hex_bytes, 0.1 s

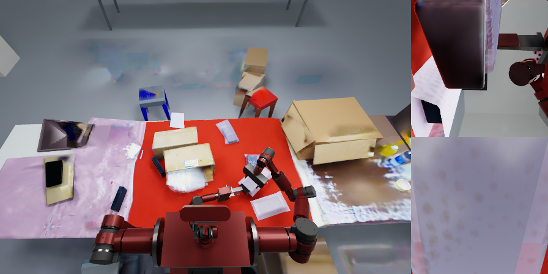R 307 1261 474, 0 100 0, 67 0 -74, 91. L 219 1280 418, 97 4 23, 4 -100 1, 75. Camera 1381, 0 83 55, 100 0 0

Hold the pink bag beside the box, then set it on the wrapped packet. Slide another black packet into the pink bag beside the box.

8237CA8157FC7FD7C23E780980182182C8117F2311
